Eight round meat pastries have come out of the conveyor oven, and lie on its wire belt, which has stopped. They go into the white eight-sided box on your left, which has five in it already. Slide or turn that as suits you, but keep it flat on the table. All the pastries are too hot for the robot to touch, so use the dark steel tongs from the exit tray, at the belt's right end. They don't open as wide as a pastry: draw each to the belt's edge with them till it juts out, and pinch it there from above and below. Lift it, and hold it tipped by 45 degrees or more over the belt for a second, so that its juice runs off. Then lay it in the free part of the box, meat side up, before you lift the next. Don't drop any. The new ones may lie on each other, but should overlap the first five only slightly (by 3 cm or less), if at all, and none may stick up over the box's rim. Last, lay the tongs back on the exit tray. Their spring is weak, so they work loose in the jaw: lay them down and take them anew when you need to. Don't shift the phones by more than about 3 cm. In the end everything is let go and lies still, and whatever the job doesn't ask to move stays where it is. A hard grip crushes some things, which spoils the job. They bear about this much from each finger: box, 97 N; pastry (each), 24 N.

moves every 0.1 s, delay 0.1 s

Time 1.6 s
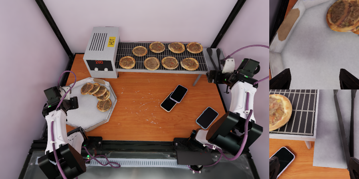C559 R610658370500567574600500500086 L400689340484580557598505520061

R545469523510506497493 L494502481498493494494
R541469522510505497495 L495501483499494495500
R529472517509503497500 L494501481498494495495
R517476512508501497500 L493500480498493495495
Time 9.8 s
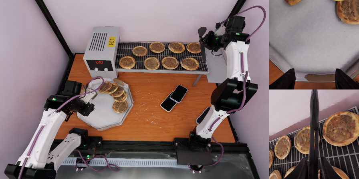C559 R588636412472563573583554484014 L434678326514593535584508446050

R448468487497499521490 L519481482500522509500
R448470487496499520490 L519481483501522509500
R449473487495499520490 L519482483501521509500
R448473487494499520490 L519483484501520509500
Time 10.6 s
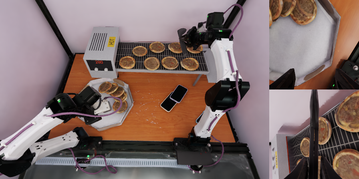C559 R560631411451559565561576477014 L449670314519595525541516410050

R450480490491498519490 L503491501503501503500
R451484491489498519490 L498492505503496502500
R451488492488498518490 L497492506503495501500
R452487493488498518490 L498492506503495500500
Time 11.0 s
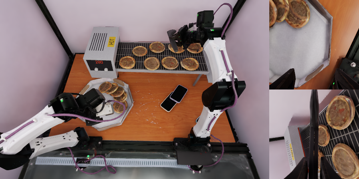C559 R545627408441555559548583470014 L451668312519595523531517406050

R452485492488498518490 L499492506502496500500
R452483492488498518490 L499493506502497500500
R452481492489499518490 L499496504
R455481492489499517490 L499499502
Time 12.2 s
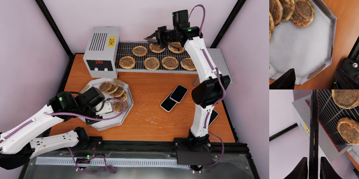C559 R512625405422547541519581444014 L451666313517595526534519408050

R487486496500498505490
R487486496500498505490
R487486496500498505490
R490487497501497504490
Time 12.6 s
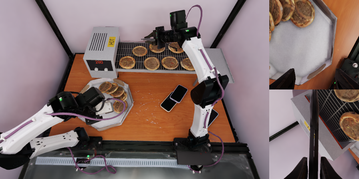C559 R510624404421546540517580442014 L451666313517595526534519408050

R493487497501497503490
R496487498502498502490
R498488497502498502490
R498490495
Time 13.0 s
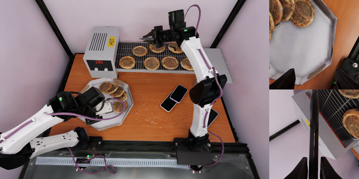C559 R507624405420545539515579441014 L451666313517595526534519408050

R498490495502498501490
R498490495
R499492496
R499496496
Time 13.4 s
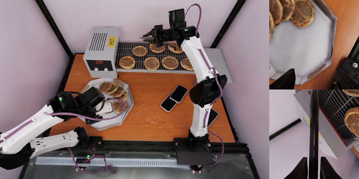C559 R507622404419543539515580442014 L451666313517595526534519408050

R500499497
R500500497
R501500498
hold
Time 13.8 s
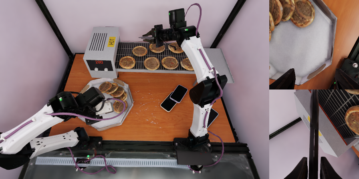C559 R507621404418543539515580442014 L451666313517595526534519408050

hold
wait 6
R487505497496499504490
R474511495491499508490
R474511495491499508490
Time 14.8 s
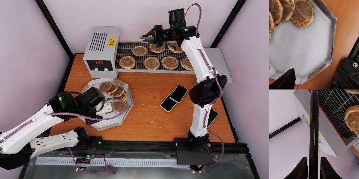C559 R506622403418543538515580442014 L451666313517595526534519408050

R468515493489498509490
R467513495490498510490
R465518496488499511490
R467528497486499509490
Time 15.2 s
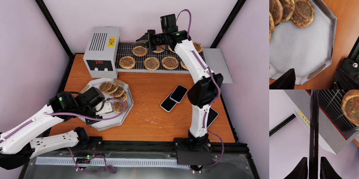C559 R497628400415542531512574434014 L451666313517595526534519408050

R471536500485499508490
R480532504487499506490
R487535510488500504490
R492539514488501502490
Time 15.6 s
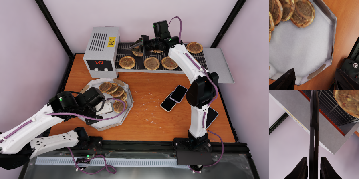C559 R489634398411539525509567427014 L451666313517595526534519408050

R494541508490501501490 L500497500501497499500
R496541501492501501490 L500494500502495497500
R499535484493501500490 L501488499503492495500
R501522470495501501490 L500485498505490493500
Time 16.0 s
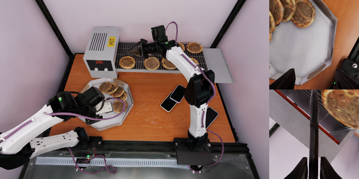C559 R488642399411540522509563423014 L451666313518595527536519409050

R502516466494502500490 L500486498504491494500
R502514467492502499490 L497487497504491494500
R500513471490501499490 L496487498503490494500
R500512477491501499490 L496487497503490494500
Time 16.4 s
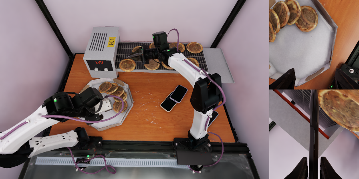C559 R489643391411538524508565425014 L453661313523592531543519412050

R500510480491501499490 L496486497503490494500
R499509486493501499490 L495486497503490493500
R499507491495501499490 L495486497503490493500
R500496494502502499490 L494486498503490492500
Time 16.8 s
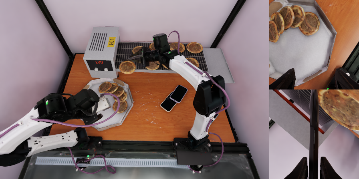C559 R489643387411538523508565424014 L453657312529589536550518415050

R500484495509502500490 L495486498503490492500
R500475494516507500490 L494486498502490492500
R500469495522511500490 L495486497502490491500
R496477490524517499490 L494486498502490491500
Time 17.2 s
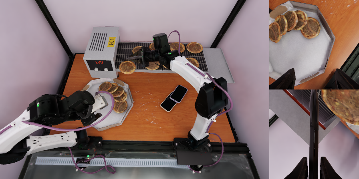C559 R489639384411537527508569428014 L453652311534585540557515419050

R492485486524521498490 L493487498501490491500
R489495483524524498490 L492486499501489490500
R489498485523526498490 L492486500501489490500
R491498489524529498490 L493486499501490490500
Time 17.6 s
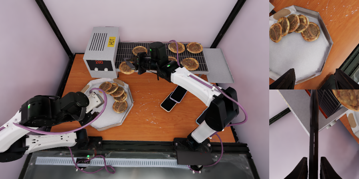C559 R484636374416534543504582443014 L453648310539581543564510423050

R493497493524531499490 L493486499501490490500
R494497492523532499490 L493486499500491489500
R495497491523533499490 L492486500500491489500
R496499489522533499490 L491486501500490489500
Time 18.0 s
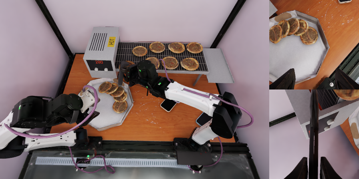C559 R476640364427529562500591459014 L452644309545577545568503427050

R496501487521534499490 L491486501499490489500
R494511488519533499490 L490488503500488489500
R491522488516531497490 L488489504500486489500
R492528489513529496490 L488491506500485489500
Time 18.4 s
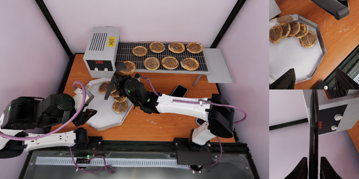C559 R469639354442515580495597478014 L451640309550572548573494432050

R498525493511523497490 L492496508501483491500
R502518497510519500490 L497502511502481492500
R506517500508514501490 L507516512504480497500
R507524500507511501490 L511527518505475501500
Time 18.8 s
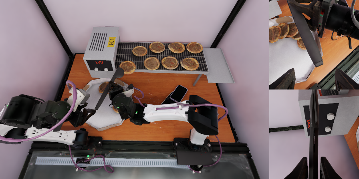C559 R465645349454509589497599489014 L451638308553568550576487437050

R506533498505508498490 L513535521506474505500
R505533499503507497490 L512527516505481504500
R505526500502506497490 L510518517505486500491
R505517501501505499490 L507514518505490498491
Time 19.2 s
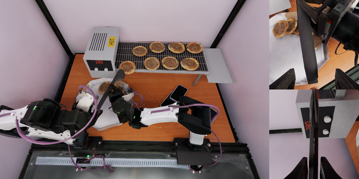C559 R465650348458505591497600494014 L455647311539571559586493450050

R506515502500505499490 L505514519506492499494
R505518501500505498490 L506513515505497500500
R505520501499504497490 L507511511505499500500
R505521501499504496490 L507511509504500501500
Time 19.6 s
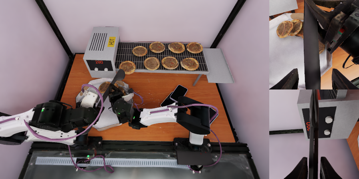C559 R465650348459503591496600495014 L456651316534568565591493460041

R505522501499504496490 L506511507503501501500
R505522501499504496490 L503511507502500502500
R505521501499504496490 L500512506501499502500
R505521501499504496490 L499512505501499502500
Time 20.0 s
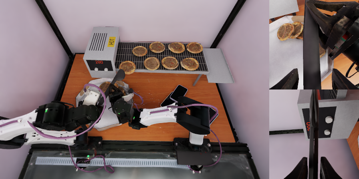C559 R465650348459503591495600495014 L457652318533567567592495461041

R505521501499504496490 L499511503
R504519501499503496490 L500509501
R503512501500502498490 L500508500
R502503501 L500508500
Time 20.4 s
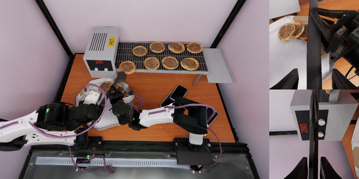C559 R466655348461505592500600494014 L457653319532567567592495461041

R501497501 L500508500
R500497501 L500506500
L501503500
hold
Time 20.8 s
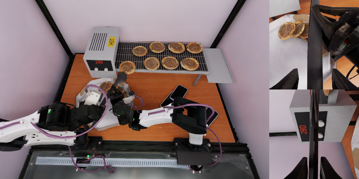C559 R466655348462504592498600495014 L457655319531567567592496461041

hold
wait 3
L500501501
L499502501
L499503501
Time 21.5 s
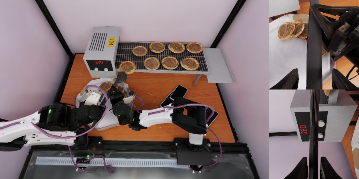C559 R466655348462504592498600495014 L457655319531567567592496461041

L499501501
hold
hold
hold
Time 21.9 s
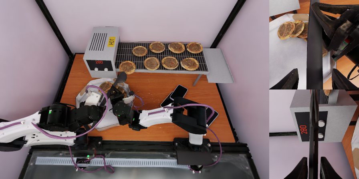C559 R466655348462504592498600495014 L457656319531567567592496461041

R499500500500500500505 L499500501500500501495
L499500501500500501495
L500500501500501500490
L500500500500500500490
L500500500500500500490
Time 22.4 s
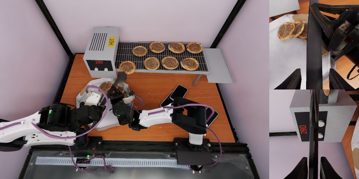C559 R466655348462504592499600495014 L457656319531567567592496461032

L500501500499500500490
L500501500499500500490
L500501500499500500490
L501501499499500500491
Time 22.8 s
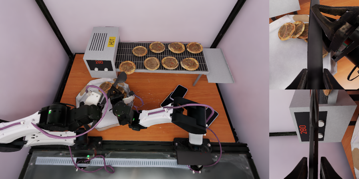C559 R466655348462504592499600495014 L457656320531567567592497461018

L501501499499501500491
L501501499499500500495
L501501499499500500495
R498500499500500500514 L499501498499500500495
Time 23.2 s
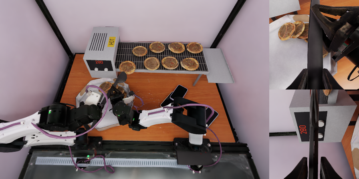C559 R466655348462504592499600495014 L457656320531567567592497461017

R497501499500500500509 L498501497499499500505
R494503499500500500540 L498501496
R492502498500500501535 L497501494
R493500498500500502532 L497501494
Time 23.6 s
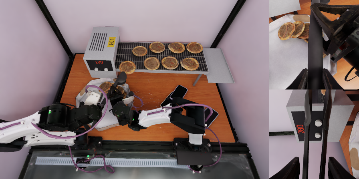C559 R465658348462505592500600494045 L457656320531566568592496462018

R494496499500501502510 L498501494
R497492503500500504500 L502501498499502501500
R499491505501500504500 L506499501499504501500
R503492512501500504500 L509500509499504500500
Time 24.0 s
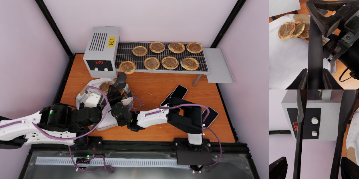C559 R464659348462506592502600494065 L457656319531567568592496462018

R505493516501500504500 L511501514499503499500
R505493516501500504500 L510501512500503499500
R506495515501500504495 L510505509501504500500
R506498512501501503495 L509509507500504500500
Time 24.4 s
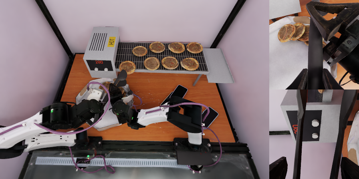C559 R464659351461506592501600494066 L458656323530567568593495463018

R506499511501501503490 L508510506500503500500
R505500509501500503490 L506510506
R505499508501500503490 L506508504499503500500
R505499507501499503490 L505508504499503500500
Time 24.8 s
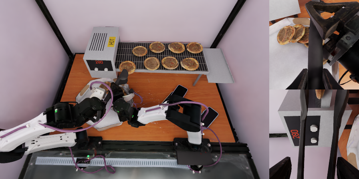C559 R466660354463506593501600494054 L459658326530566569593497462018

R504498506501499503493 L505507503499503500500
R505498506501499503500 L504506503
R506498506501500503500 L503505503498501500500
R505497505 L503503502
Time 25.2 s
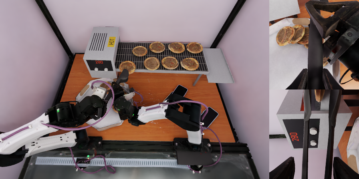C559 R466661356463506593501600494046 L460660328530566569593497462018

R505497503 L503504500
R504498502 L502504499
R504498501 L502504498
R504497501 L502504498
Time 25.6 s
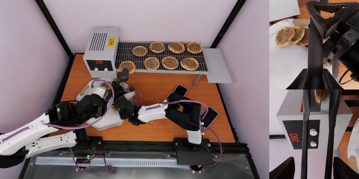C559 R467661357463506593501600494046 L460660328531566569593496463018

R504497501 L502504498
R504497501 L501504498
R503496501 L501503499
R502496501 L500502499
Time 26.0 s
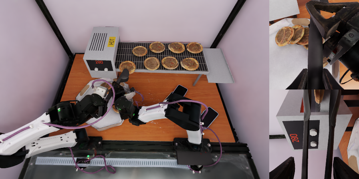C559 R467661357462505592500600494046 L460660328531566568593496462018

R502496501 L500502499
R502497501 L500502499
R501498501 L500502499
R501498501
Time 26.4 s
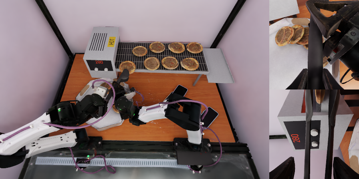C559 R467661357462505592499600495046 L460660328530567568593496462018

R501498501
R501498501
R501498501
R501498500
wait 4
R501498500500500500495
R501498500500500500495
R501498500500500500490
R500498500500500500490
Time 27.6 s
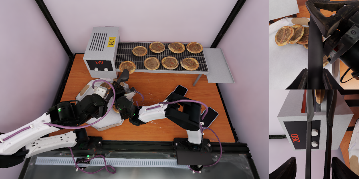C559 R467661357462505592499600495041 L460661328531567568592496462018

R500499500500500500490
R500500500500500500490
R499500499500499500490
R499499499500499500490
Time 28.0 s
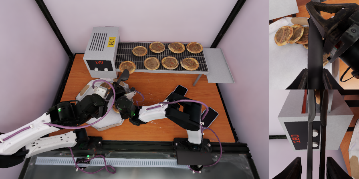C559 R467661357462505592499600495027 L461661328531567568592496462018

R499499500500499500490
R499498500500500500490
R500498500500500501492
R500498500500500501493
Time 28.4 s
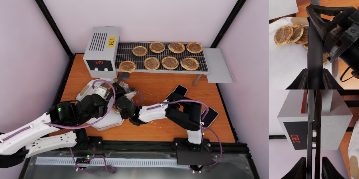C559 R468661357462505592499600494018 L461661328531567567592496462018

R500499500500500501495
R500499500500500501495
R500499500500500500505 L495498497500499501514
L492496494500498502506
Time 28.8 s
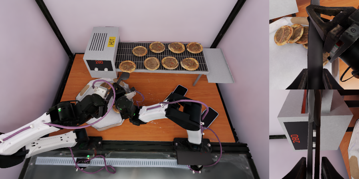C559 R468661357462505592499600494017 L461661328531567567592496462019

R501494501499499498500 L488484486500503503524
R501491502498498495500 L485469481502508503516
R501492501498498494500 L487463485503507500513
R502483503497496491500 L485453483504512500506
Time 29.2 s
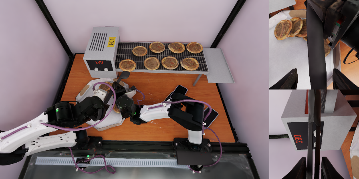C559 R468658358461505592500600494017 L458660323531572562590500456043

R502475504496493489500 L481451480504516502506
R505476504495490485500 L485457480505520504505
R506477503495488483500 L490469481505522507500
R509488501494485479500 L494490483504523511500
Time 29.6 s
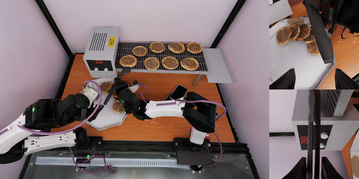C559 R472649359457511590507599491017 L454648317540570559582501443050

R510501499493483475500 L498499485504523514500
R512507499492482473500 L501502486504523513500
R513505498492482473500 L503502487505524513500
R513500498493481474500 L504503488505524513500
